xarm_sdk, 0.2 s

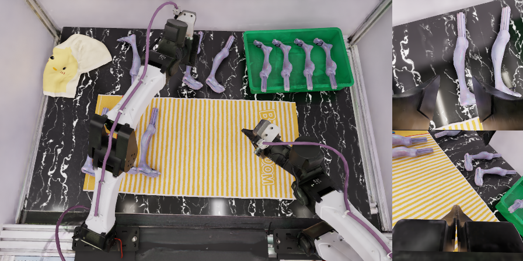R 302 -104 167, 64 72 -25, 77 -60 23, 0. L 599 80 110, 75 -22 -62, -27 -96 2, 57. Camera 63 40 911, 31 0 -95, 1 -100 1
right.set_servo_cartesian([301.7, -104.1, 166.5, 136.9, -70.1, 93.2])
right.set_gripper_position(0)
left.set_servo_cartesian([598.9, 80.4, 109.9, 178.4, -51.4, -14.6])
left.set_gripper_position(559)

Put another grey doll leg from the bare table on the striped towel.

right.set_servo_cartesian([301.6, -104.1, 166.3, 137.1, -70.0, 93.0])
left.set_servo_cartesian([606.5, 74.6, 112.4, 177.9, -52.1, -15.6])
left.set_gripper_position(571)
